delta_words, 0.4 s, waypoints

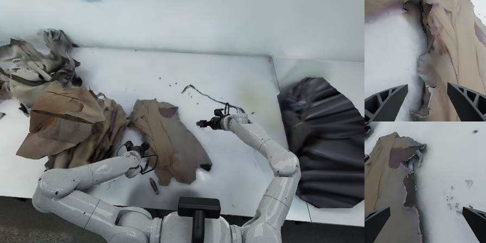R 133 1045 699, -64 64 43, 77 51 39, 89. L -212 1074 567, 6 69 72, 80 -47 38, 60. Camera 1141, 1 82 57, 100 -1 0

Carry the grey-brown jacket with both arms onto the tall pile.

R left 66 down 32 away 3 tipnear 2 ccw 2 tipright 4 L close 1
